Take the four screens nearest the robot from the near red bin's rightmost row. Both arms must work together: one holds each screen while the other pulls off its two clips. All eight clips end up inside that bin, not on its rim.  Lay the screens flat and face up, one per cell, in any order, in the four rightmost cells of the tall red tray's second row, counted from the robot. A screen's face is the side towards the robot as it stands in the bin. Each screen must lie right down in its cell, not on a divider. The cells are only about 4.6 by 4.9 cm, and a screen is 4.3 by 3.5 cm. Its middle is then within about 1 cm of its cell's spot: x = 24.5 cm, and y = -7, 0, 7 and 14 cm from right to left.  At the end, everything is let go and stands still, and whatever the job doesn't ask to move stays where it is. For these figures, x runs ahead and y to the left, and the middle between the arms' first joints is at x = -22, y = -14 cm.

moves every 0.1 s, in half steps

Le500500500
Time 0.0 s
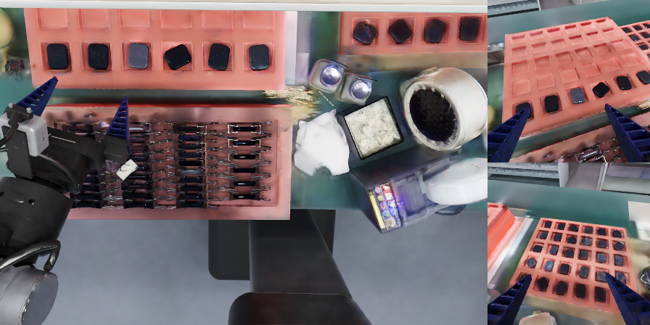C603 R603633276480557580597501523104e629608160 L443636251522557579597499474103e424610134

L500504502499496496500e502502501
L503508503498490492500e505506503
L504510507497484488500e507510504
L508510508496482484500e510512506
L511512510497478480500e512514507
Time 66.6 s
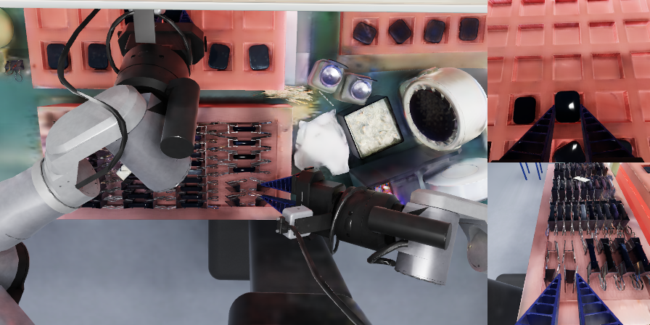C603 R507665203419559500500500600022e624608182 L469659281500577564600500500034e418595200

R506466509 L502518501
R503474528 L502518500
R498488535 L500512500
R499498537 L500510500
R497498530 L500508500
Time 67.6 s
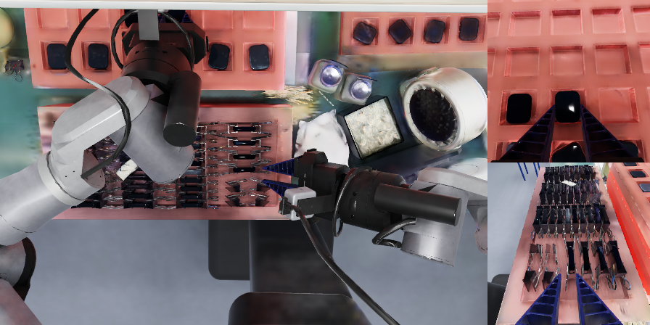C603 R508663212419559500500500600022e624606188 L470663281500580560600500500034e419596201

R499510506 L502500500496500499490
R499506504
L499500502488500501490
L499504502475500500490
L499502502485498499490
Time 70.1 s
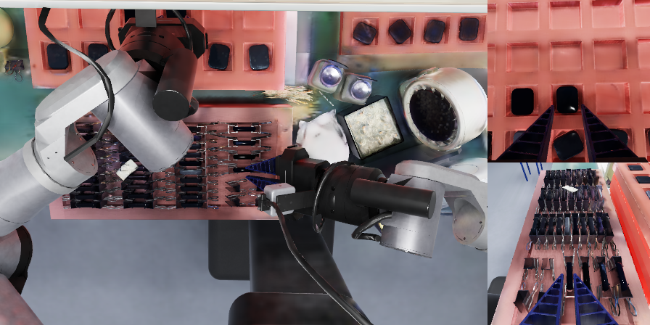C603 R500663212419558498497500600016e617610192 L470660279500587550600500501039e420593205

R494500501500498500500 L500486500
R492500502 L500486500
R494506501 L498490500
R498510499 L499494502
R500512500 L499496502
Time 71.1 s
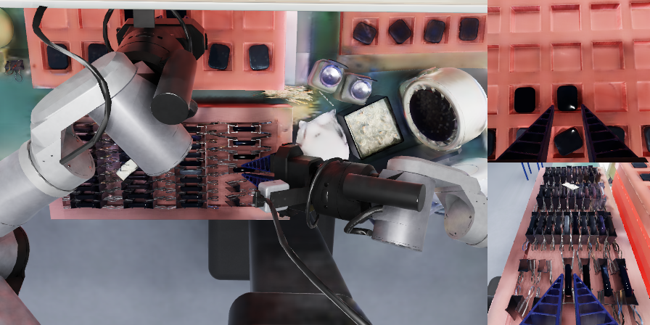C603 R498666213419558497496500600016e615611192 L470658279500587550600500501039e420592205

hold
hold
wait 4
R500500500500500500491
R500500500500500500491
hold
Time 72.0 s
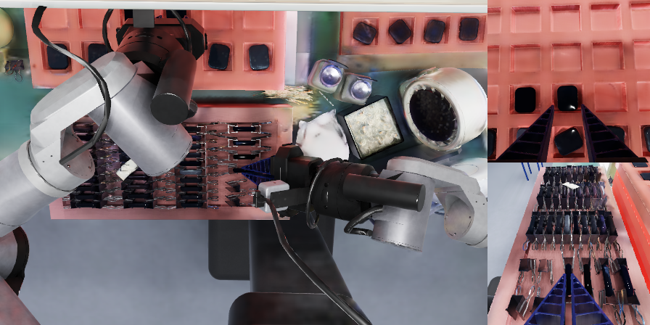C603 R498666212419558497496500600009e615611192 L470658279500587550600500501039e420592205

hold
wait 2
R500498500500502500500
R500496498500506500500
R499496496500508500500
R499498496500506500500
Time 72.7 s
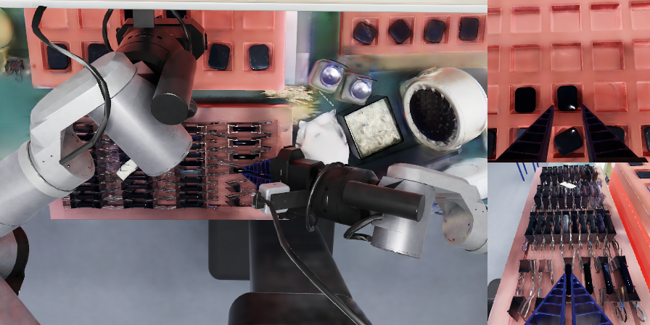C603 R498666212419559500500500600009e616612190 L470658279500587550600500501039e420592205

hold
hold
hold
hold
hold
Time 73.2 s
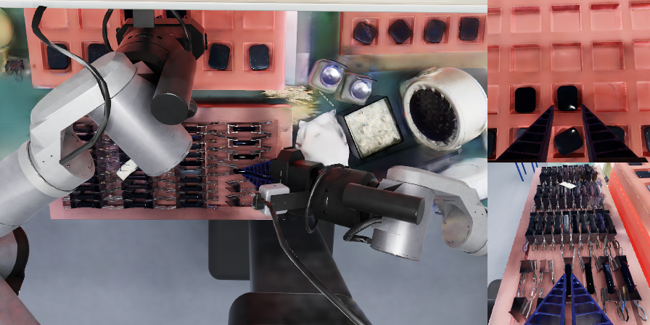C603 R498666212419559501501500600009e616613189 L470658279500587550600500501039e420592205

hold
hold
R500500500500500500513
R500500500500500500513
R500500500500500500509
hold
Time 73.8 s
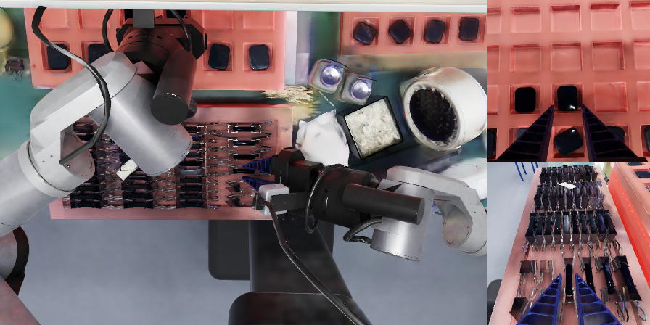C603 R498666212419559501501500600021e616613189 L470658279500587550600500501039e420592205

hold
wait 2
R515494501
R525490500
R525490500
R518494500
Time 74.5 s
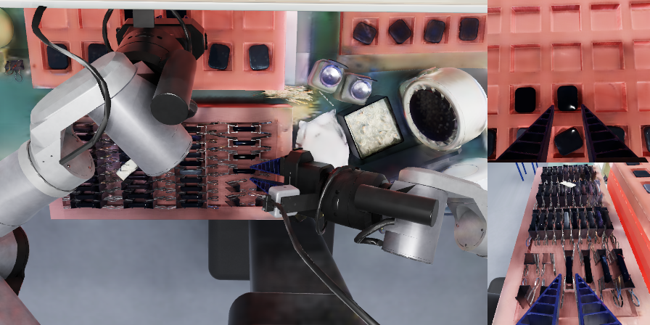C603 R502665211419559501501500600021e619610189 L470658279500587550600500501039e420592205

R516496500
R515498501
R515498501
R515498501
R515498501
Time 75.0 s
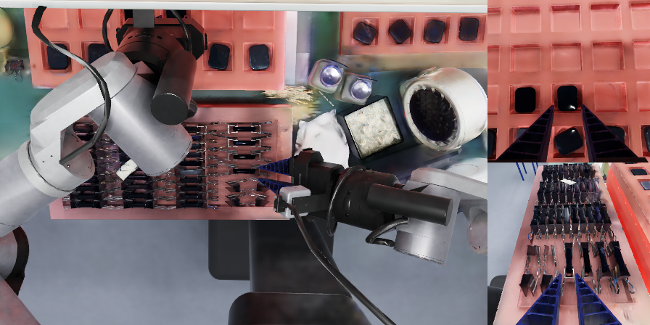C603 R506664211419559501501500600021e622608188 L470658279500587550600500501039e420592205

R510500500
R504500501
hold
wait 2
R502504500
R502510500
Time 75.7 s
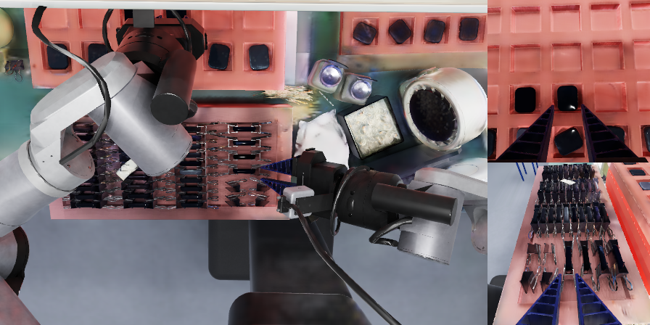C603 R507664212419558501501500600021e623607187 L470658279500587550600500501039e420592205

R502516500
R501518498
R500516498
R497514497
R493510498
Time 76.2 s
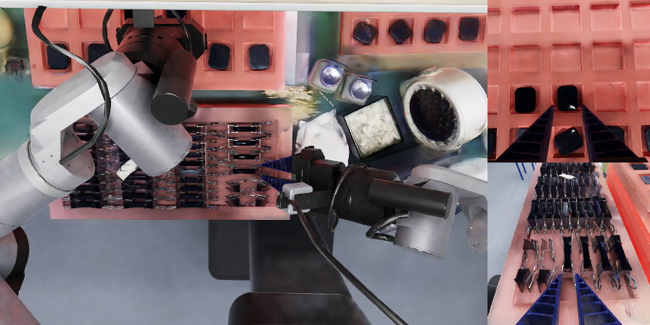C603 R507668212419558501501500600021e622608187 L470658279500587550600500501039e420592205

R491508498
R491506498
R495504497
R499504496
R501504498
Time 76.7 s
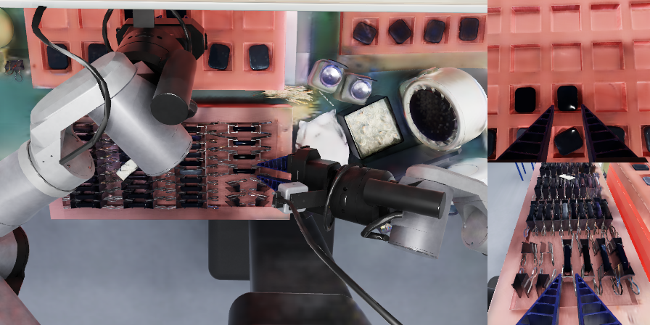C603 R506668212419558501501500600021e621609187 L470658279500587550600500501039e420592205

R501504498
R501504498
R501504498
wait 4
R500500500500500500486 L500500500500500500511
R500500500500500500486 L500500500500500500511
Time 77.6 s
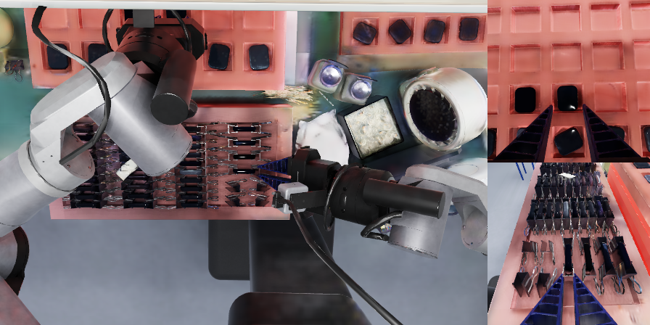C603 R506669212419559501501500600015e621609187 L470658279500587550600500501043e420592205

R500500500500500500493 L500500500500500500507
R500500500500500500494
R500500500500500500494
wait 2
R500474500 L496490493508490490500
R500450500 L494478485516480480500
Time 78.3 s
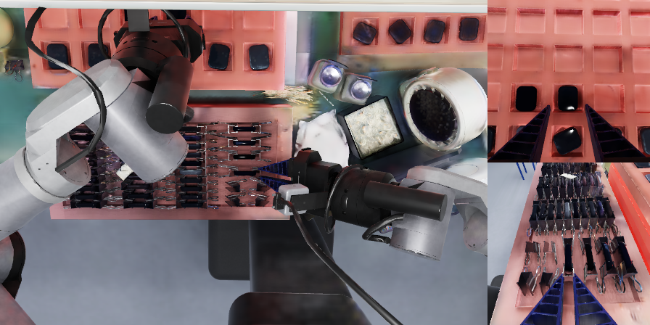C603 R506666211419559500501501600014e622608188 L469656278501584554600495507050e418592202

R496432507 L495476479517478477500
R496432509 L499476478517478477500
R487438530496508507490 L497478478515478478500
R479448548488514511490 L497480478514480480500
R484466543492510508490 L498486484511488487500
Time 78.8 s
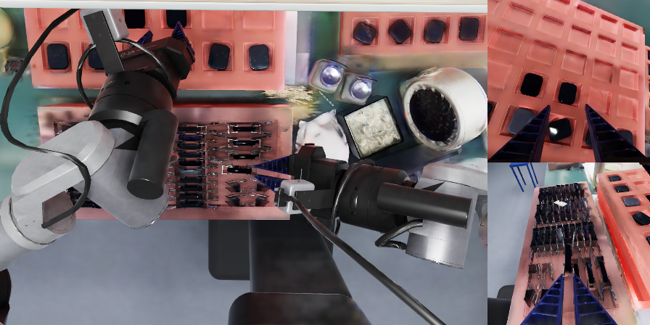C603 R503652217417556502506507600014e622606192 L468650273504575566594474524050e411594191

R481482550490512509490 L501488485511488487500
R474492562484516512490 L496484484512484483500
R477494563486516512490 L498486484509486485500
R478496563486516510490 L496486484511486485500
R476496568482518513490 L498482484512482483500
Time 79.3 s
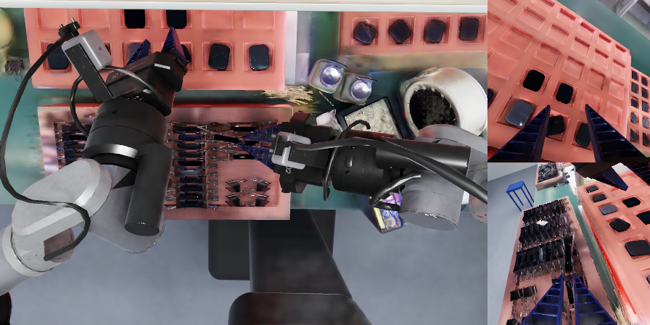C603 R497650230412548505518522596014e616608196 L466645270504567574585459533050e409596182

R478496563486516512490e469520508 L500488484509486485500
R478498563486516510490 L499486486511486485500
R475496566482518513490 L496484484514482482500
R480496563486516512490 L500488484511486485500
R478496563484516512490 L502488481510486483500
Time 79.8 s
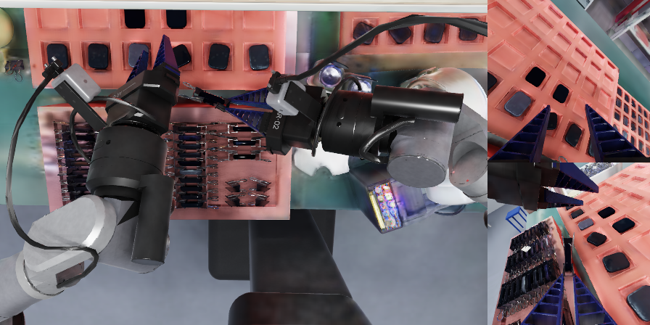C603 R491650245409540511527538588014e607612199 L465641267501558582573444539050e410601173

R471496567481518513490 L502484481514482480500
R477494557486516510490 L504492483509486485500
R477492547486514510490 L511498485509486485500
R472490544484516512490 L513500486511484485500
R473492540486514512490 L516508482507486486500
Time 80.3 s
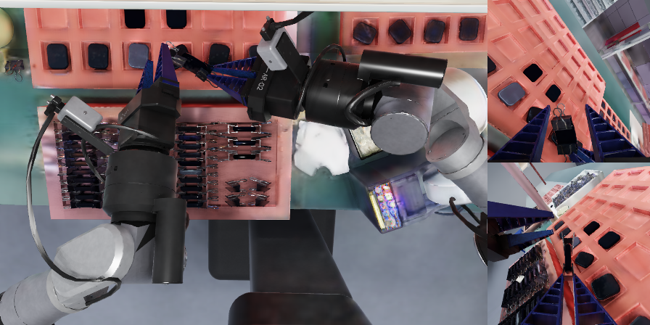C603 R484649258407533518534554577014e598614203 L467639263496549587558430542050e415609164

R485494524491508506490 L509506487504492491500
R487494522493508506490 L512510491501496496500
R484492520493510506490 L517510496
R485492516493508506490 L517514496500500498500
R487494514495506503490 L512510497
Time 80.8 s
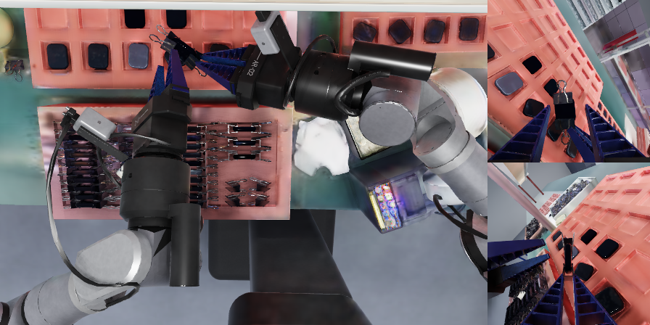C603 R480648262407530522537561571014e594615203 L470640262495547588554427542050e419614161

R489494513495506503490 L511510495501498498500
R490494511497504503490 L509510496
R492496508497504503490 L509510496
R492494508497504505490 L508508498
R492496508497504503490 L510508498
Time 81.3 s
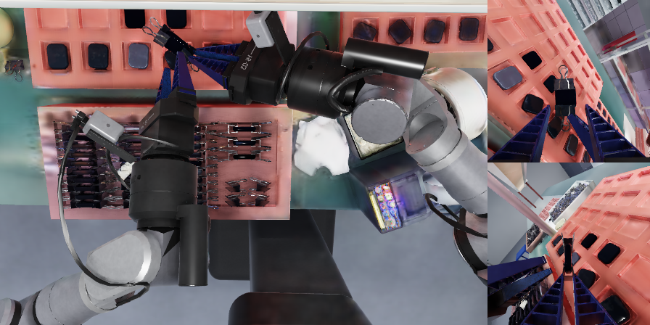C603 R478647264407528524537564567014e591615204 L472642261495547588553426542050e422616160

R496496509 L508506498
R499496506 L504504499
R499498502
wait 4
L497506511
L495510520
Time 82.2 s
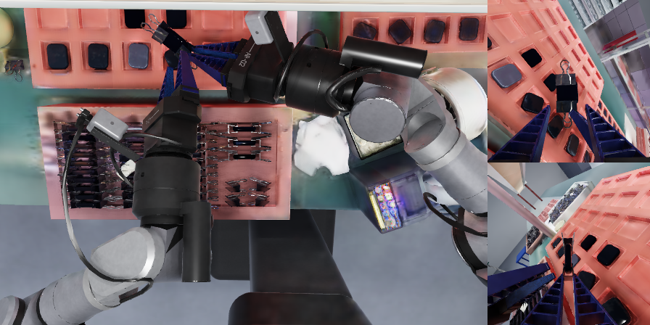C603 R477647265407528525538565566014e591615204 L472643262495547588553427542050e422617161

L495510522
L497504513
L499504511
L499504513
L499504513501498498500
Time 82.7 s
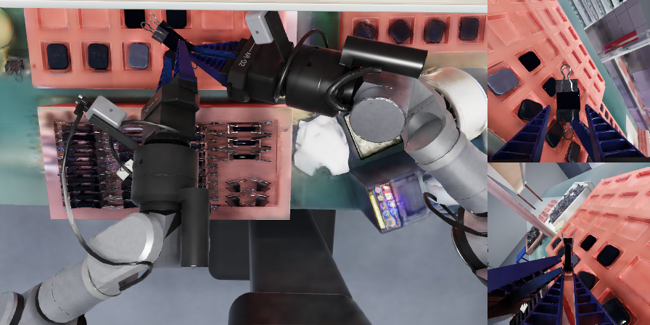C603 R477647265407528525538565566014e591615204 L472645266494547588553427542050e423617163

L499504511
L498504509
L499504511
L499504511
L499502506
